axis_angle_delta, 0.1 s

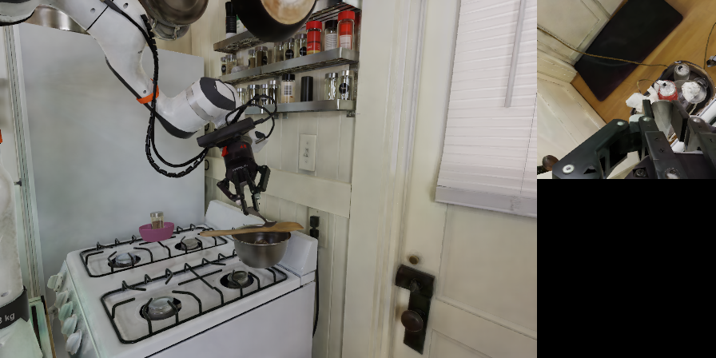R 471 -122 270, -14 -58 -80, -63 68 -38, 22. Camera 68 -656 451, 64 75 -17, 76 -64 2

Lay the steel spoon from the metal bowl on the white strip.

position: -2.4 -0.3 1.1; rotation: 0.88 -0.30 -0.38 12.4; gripper: 0.0
